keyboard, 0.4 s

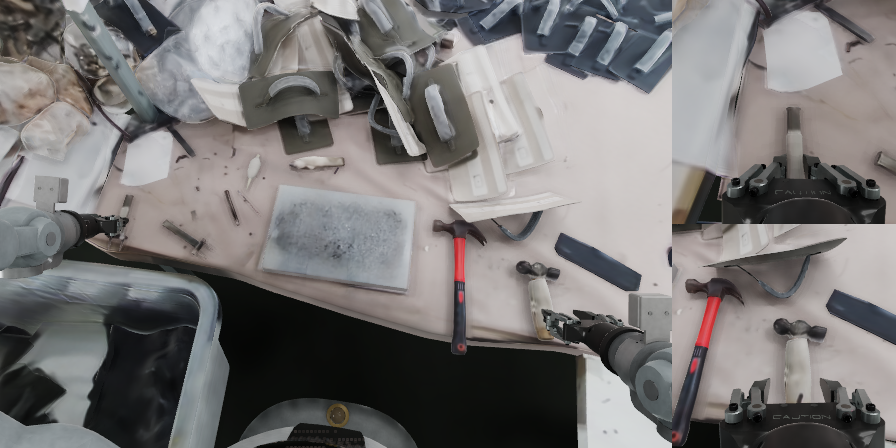R 399 772 181, 2 87 50, 100 0 -3, 56. L -465 858 402, 4 87 50, 100 -1 -7, 19. Camera 870, 0 91 42, 100 0 0

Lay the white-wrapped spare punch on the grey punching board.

L> d6 r40 s1 x19
